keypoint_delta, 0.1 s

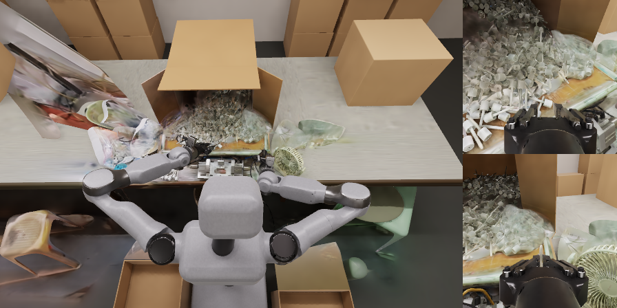R 161 1103 727, 5 45 89, 99 8 -9, 5. L -130 1119 772, 45 61 65, 85 -7 -52, 29. Camera 1307, -2 84 54, 100 2 0

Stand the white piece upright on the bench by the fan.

R521535458530484507521480505 L492486511484524489482521487
